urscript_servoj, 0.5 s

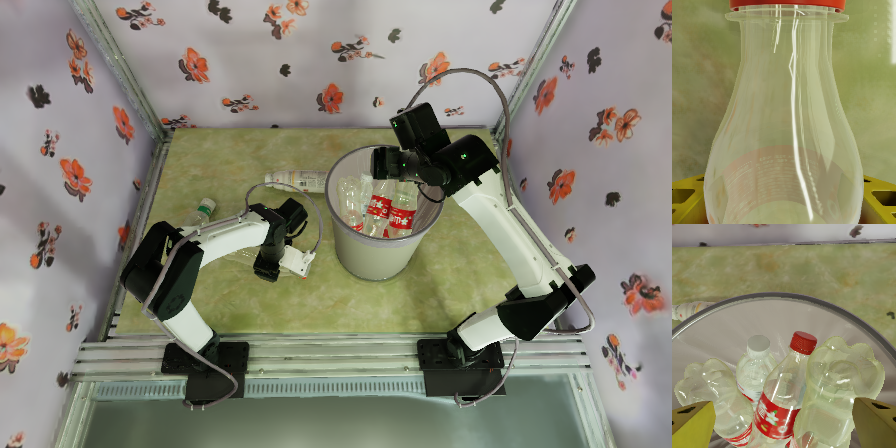R joints 34 84 101 -67 16 26, 323 -142 339, 66 12 -74, 8 -99 -9, 73. L joints -39 95 56 -50 -8 70, 232 154 44, 9 10 -99, -95 30 -5, 55. Camera -180 -1 942, 51 -1 -86, -2 -100 0
servoj([0.5931, 1.4649, 1.7683, -1.1754, 0.2785, 0.4488]) # right
rq_move(56) # right
servoj([-0.6801, 1.6586, 0.9846, -0.8768, -0.1362, 1.2246]) # left
rq_move(104) # left

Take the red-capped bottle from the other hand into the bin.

servoj([0.7435, 1.4866, 1.9109, -1.2272, 0.1384, 0.4531]) # right
rq_move(35) # right
servoj([-0.8252, 1.5059, 0.9235, -0.9134, -0.2921, 1.3103]) # left
rq_move(119) # left
